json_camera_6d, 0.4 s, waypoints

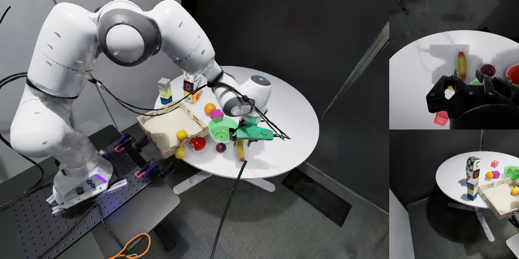R 222 71 849, 0 69 72, -100 -5 5, 61. Camera 758, 0 -67 -75
{"arm": {"position": [0.222, 0.071, 0.849], "rotation": [-0.069, 0.721, -0.689, -0.998, -0.051, 0.047], "gripper": 0.061}}

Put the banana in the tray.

{"arm": {"position": [0.231, 0.079, 0.866], "rotation": [-0.077, 0.744, -0.664, -0.997, -0.057, 0.052], "gripper": 0.061}}
